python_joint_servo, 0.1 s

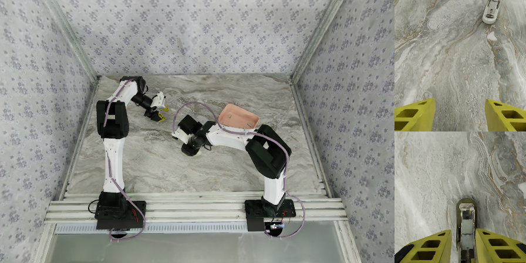R joints 50 108 71 -31 -4 -9, 260 32 56, 18 33 -93, 87 -49 0, 22. L joints -5 143 120 -75 48 102, 443 149 63, -15 -73 -66, -98 20 0, 45. Camera -172 -6 948, 50 0 -86, -1 -100 0
right.servo_j([0.881, 1.893, 1.247, -0.540, -0.068, -0.152])
right.gripper.move(0.022)
left.servo_j([-0.094, 2.496, 2.099, -1.317, 0.840, 1.774])
left.gripper.move(0.045)

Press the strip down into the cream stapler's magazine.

right.servo_j([0.894, 1.940, 1.242, -0.513, -0.055, -0.134])
